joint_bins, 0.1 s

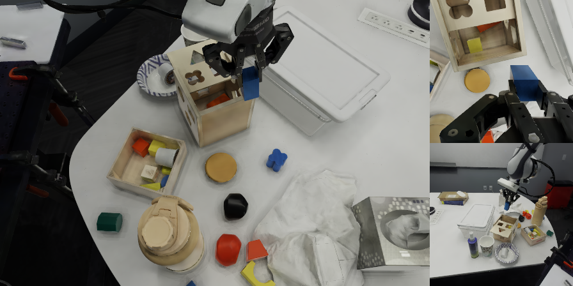R joints 6 26 -6 -123 14 157 67, 608 -4 235, 15 6 -99, 97 16 16, 29. Camera 530 -327 612, 2 46 -89, 100 -6 0

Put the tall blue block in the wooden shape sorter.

126 129 131 126 130 131 123 0
